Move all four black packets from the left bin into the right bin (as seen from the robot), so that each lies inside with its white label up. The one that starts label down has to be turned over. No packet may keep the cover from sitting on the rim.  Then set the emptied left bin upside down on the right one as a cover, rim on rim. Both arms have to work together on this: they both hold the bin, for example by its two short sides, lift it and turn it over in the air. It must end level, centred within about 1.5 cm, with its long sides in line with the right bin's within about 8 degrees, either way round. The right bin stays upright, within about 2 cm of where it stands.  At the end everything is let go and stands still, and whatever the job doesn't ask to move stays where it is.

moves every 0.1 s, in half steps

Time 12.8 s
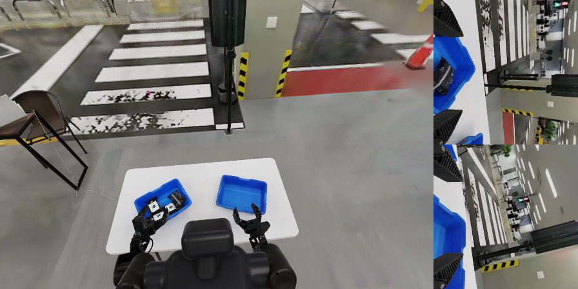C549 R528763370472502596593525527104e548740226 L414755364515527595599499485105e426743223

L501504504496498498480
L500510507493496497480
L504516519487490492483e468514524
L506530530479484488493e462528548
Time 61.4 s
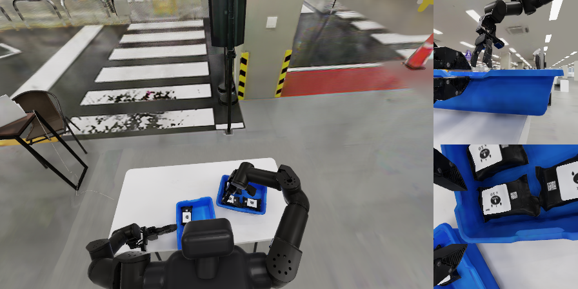C549 R503793390464593499464485408084e572688344 L432799348597500526500600500011e376730291

R442502469491532501500
R449498475493522505500
R455500477495522503500
R446502471492530503500
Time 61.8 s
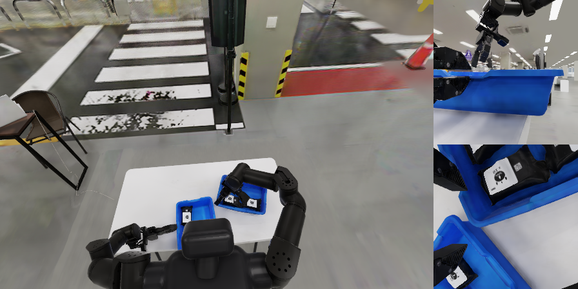C549 R492793385463593502447481418084e570692344 L432799348597500526500600500011e376730291

R453502474492520503500
R455502477492522503500
R445500473492532503500
R453502474495522503500e492536496
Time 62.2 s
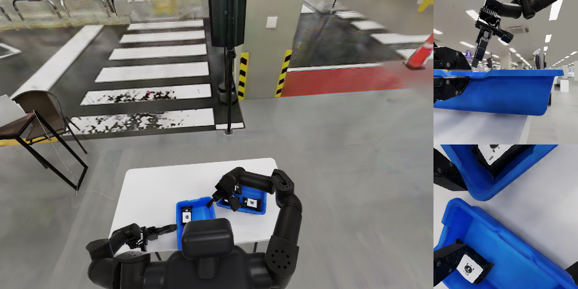C549 R483793380462593504434476429084e567697345 L432799348597500526500600500011e376730291

R455502473492522503500e491538494
R440500466491532504500
R450500474493522505500
R454502469492520503500
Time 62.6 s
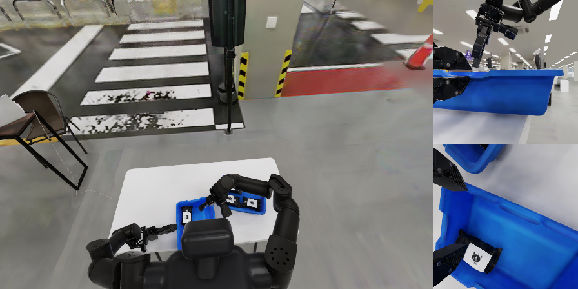C549 R474793375461592506423472442084e566704343 L432799348597500526500600500011e376730291

R444500471492530503500
R451502468492520503500
R458504471492520503500
R454500476492526503500
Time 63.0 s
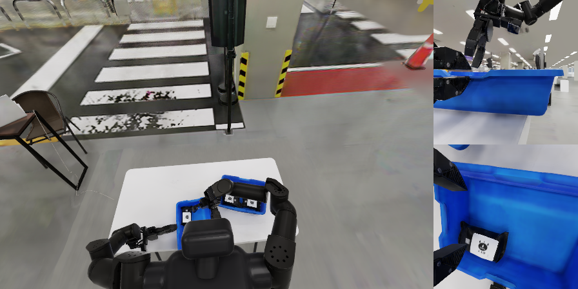C549 R465794372462592510414469459084e563709342 L432799348597500526500600500011e376730291

R452500465492522503500
R472500480497512502500
R476500483495508503500
R476500487496512501500
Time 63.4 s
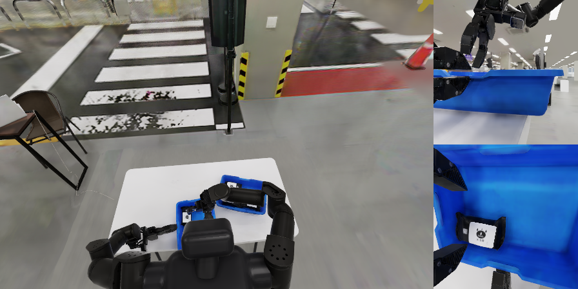C549 R459794367462592512411466471084e561714341 L432799348597500526500600500011e376730291

R476500483496512501500
R479500483497510502500
R484500487497508502500
R485500489496506501500
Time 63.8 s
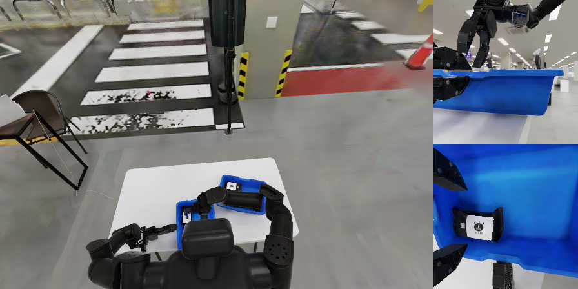C549 R455794365462591513409465478084e559717340 L432799348597500526500600500011e376730291

R486500490497506499500
R484500491497508499500e490518492
R489500491498506501500e493518493
R492500496
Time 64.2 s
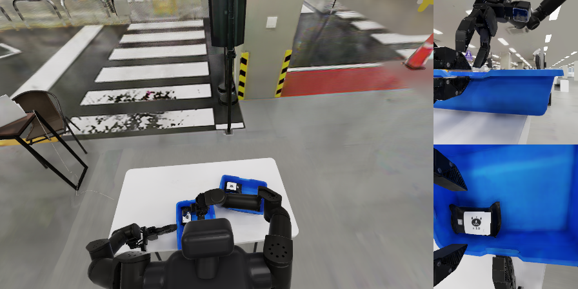C549 R452794363462592513408464483084e557720339 L432799348597500526500600500011e376730291

hold
hold
hold
R488528501500506500500
R477556499500512500500
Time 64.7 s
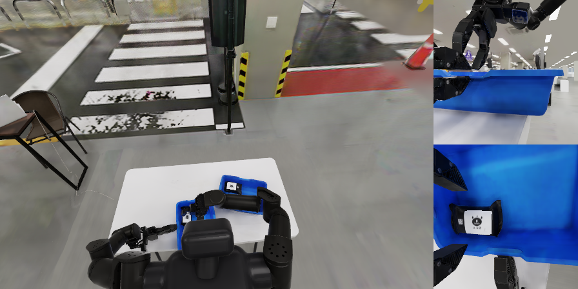C549 R450797364462591515408464486084e556721338 L432799348597500526500600500011e376730291

R474568491497512499500
R481558494497506499500
R486546497
R490540500
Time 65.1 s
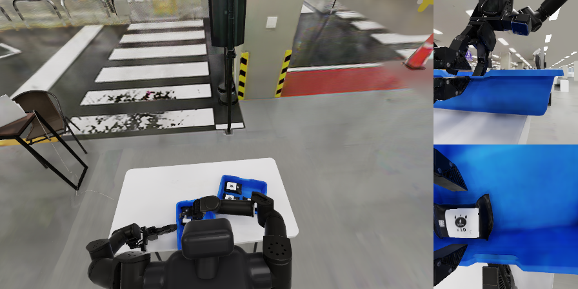C549 R446808363462591515407464490084e550726336 L432799348597500526500600500011e376730291

R491532497
R493526497
R493522497
R496518498
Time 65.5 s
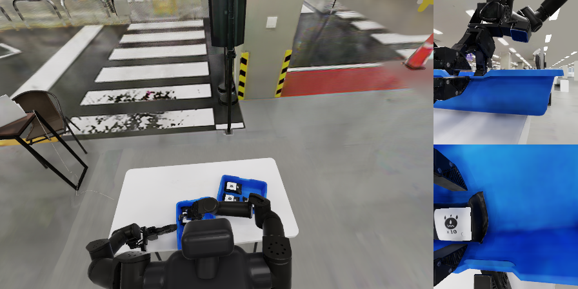C549 R445812363463591515407464490084e547727335 L432799348597500526500600500011e376730291

R496516498
R496518498
R496516498
R498506497499500498460
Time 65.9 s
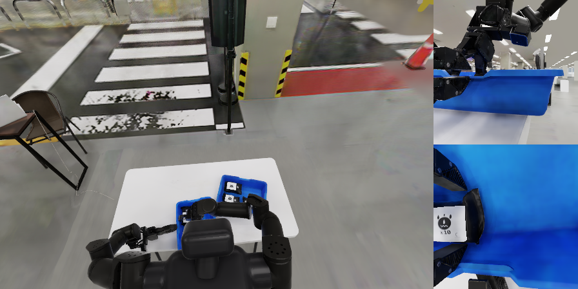C549 R444815363463591515407464490084e545728335 L432799348597500526500600500011e376730291

R501498497499500498460
R502498496500500500460
R502502496500500500460
R503504498500500500460
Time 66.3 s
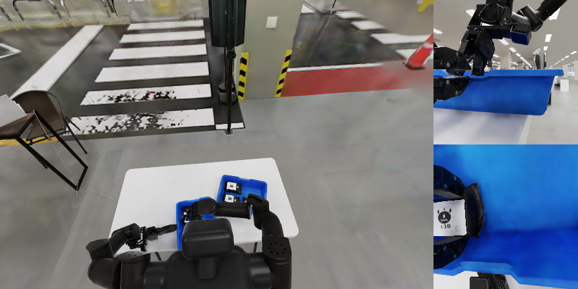C549 R444814363463591516407464490057e546728335 L432800347597500526500600500011e376730291

R502504499499500498460
R502504499499500498460
R502504499
R503502498
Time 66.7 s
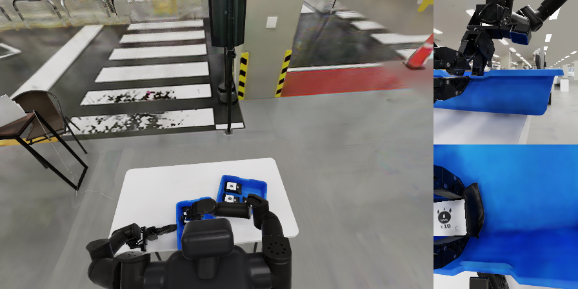C549 R444814363463592516407464490057e546728335 L432800347597500526500600500011e376730291

R503502498
R503502498
hold
R503490498
R506476498
R507450503
R505430507
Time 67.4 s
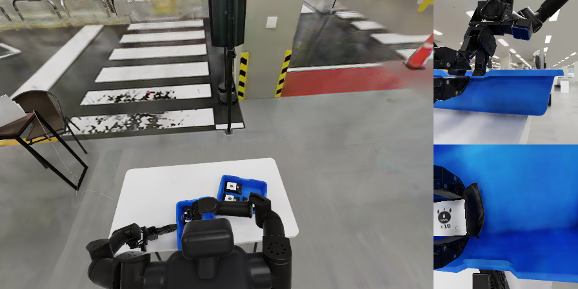C549 R446809362464592515407466491057e549726336 L432799348597499526501600500011e376730291

R508414509502502503490
R516408509502506503490
R532426519499516503490
R544446525498524504490
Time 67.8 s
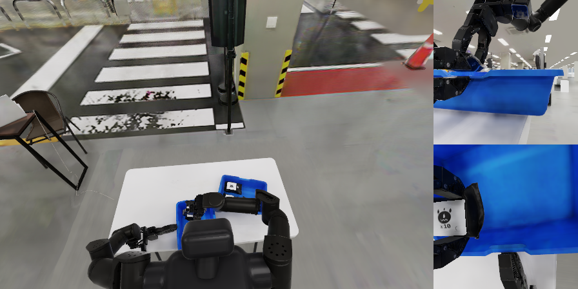C549 R451795364465592517406465496057e555723337 L432799348597500526500600500011e376730291

R545466523498524504490
R544480518498526504490
R555492523497532502490
R541496518498522501490
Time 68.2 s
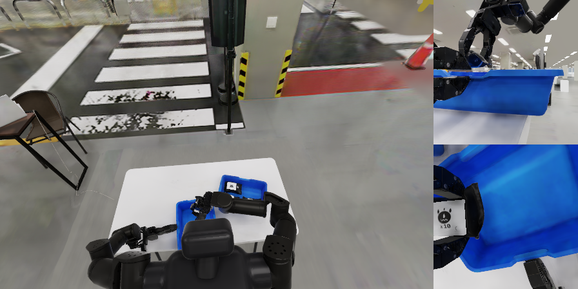C549 R463792369469592522408465518057e565724333 L432799348597500526500600500011e376730291

R541494520498522501490e526516477
R554494529498532501490e530518472
R543498524498526501490
R541494520499522503490
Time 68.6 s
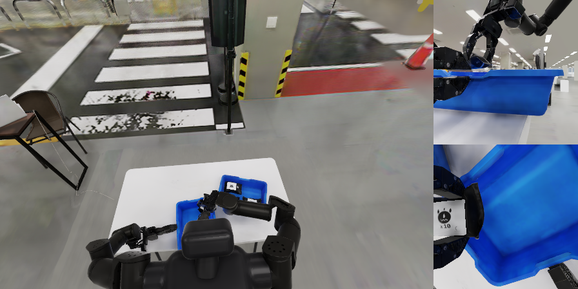C549 R472792373473593525413465534057e570726330 L432799348597500526500600500011e376730291

R554492529498530504490
R546496524498524501490
R541496520498524501490
R554494526498532501490
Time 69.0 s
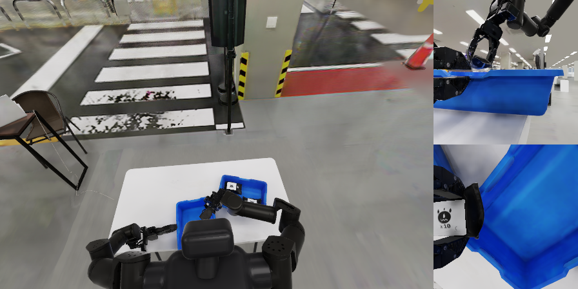C549 R484792378478593529423466553057e575727326 L432799348597500526500600500011e376730291

R545496523498524501490
R540494523499524503490
R554494529498532501490
R545496523498524501490
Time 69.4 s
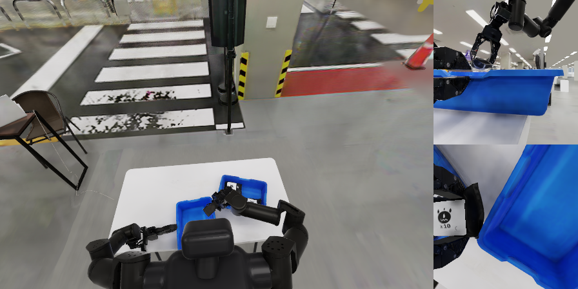C549 R494792383484594531435467568057e579727323 L432799348597500526500600500011e376730291

R543494524499524503490
R555496527498532501490
R544496521498524501490
R543496524498524501490e505508487
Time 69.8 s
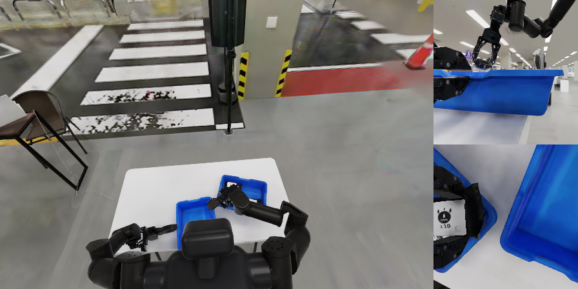C549 R503791387489594532447467578057e581727322 L432799348597500526500600500011e376730291

R559496530498532501490e505510487
R544498525498524501490
R547498526498524501490
R559496530498532501490
